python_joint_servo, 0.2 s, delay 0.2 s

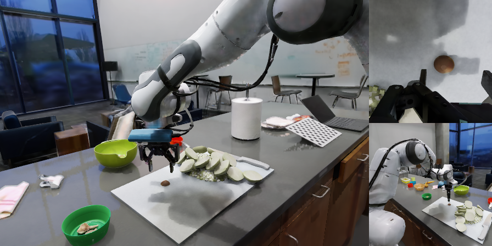R joints 21 28 -13 -101 6 128 60, 650 102 67, 0 -3 -100, 82 58 -2, 75. Camera 51 507 429, 73 -64 -26, -67 -74 -4
arm.servo_j([0.369, 0.486, -0.229, -1.763, 0.106, 2.241, 1.046])
arm.gripper.move(0.075)

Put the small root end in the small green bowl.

arm.servo_j([0.345, 0.454, -0.230, -1.807, 0.140, 2.260, 1.030])
arm.gripper.move(0.076)
